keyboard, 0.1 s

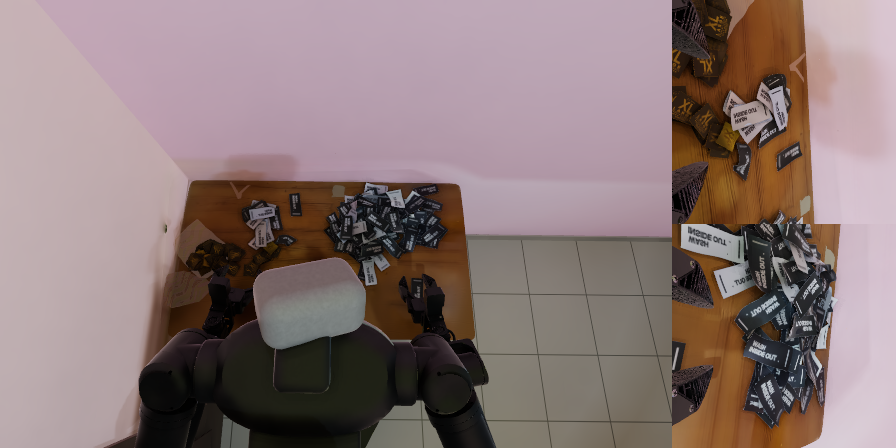R 253 1190 210, -8 62 78, 99 -2 12, 54. L -272 1152 237, 12 57 81, 99 -1 -14, 92. Camera 1268, 1 95 31, 100 -1 0

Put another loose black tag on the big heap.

R> d4 f4 s13 e3 j1
